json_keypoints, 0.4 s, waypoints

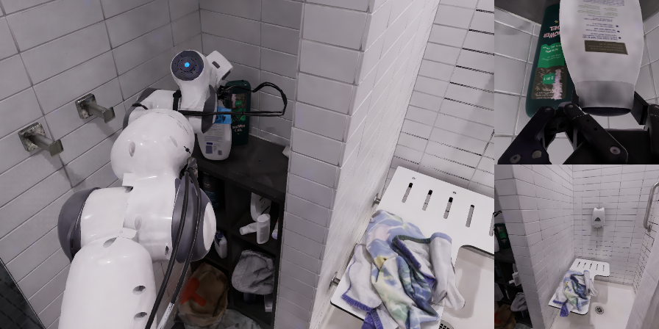R 933 -53 336, 75 -5 -65, 5 100 -3, 61. Camera -93 -169 915, 78 1 -63, 1 -100 0
{"arm": {"points": [842.8, -46.5, 414.5, 931.4, -93.4, 337.0, 935.3, -12.3, 335.0]}}

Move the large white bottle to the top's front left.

{"arm": {"points": [850.8, -52.6, 409.6, 941.6, -76.9, 332.2, 943.6, -36.1, 332.5]}}
